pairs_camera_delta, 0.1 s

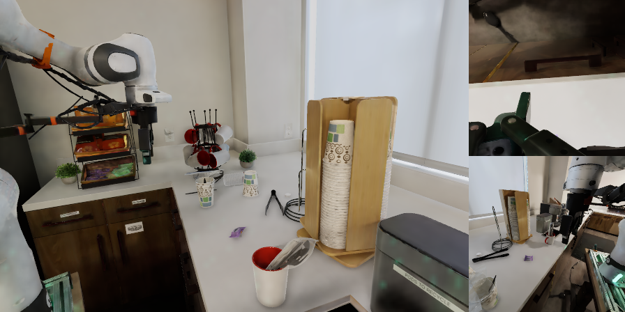R -260 14 749, 2 97 23, -24 -22 95, 89. Camera 501, -5 -97 -25

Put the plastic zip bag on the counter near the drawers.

position x=+12 y=-10 z=+48 rotation rx=+0.7 ry=+3.8 rz=+0.5
